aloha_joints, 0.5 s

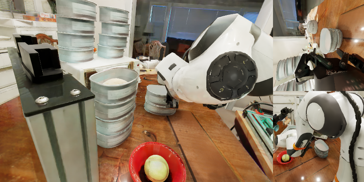R joints 18 17 14 -133 -70 106 57, 489 52 155, 31 -83 -47, -20 42 -88, 88. Camera 443 549 363, 29 -85 -44, -92 -37 10
[0.311, 0.289, 0.240, -2.313, -1.226, 1.844, 0.997, 1.00]

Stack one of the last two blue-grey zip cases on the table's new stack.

[0.120, 0.017, 0.179, -2.402, -1.013, 2.081, 0.569, 1.00]
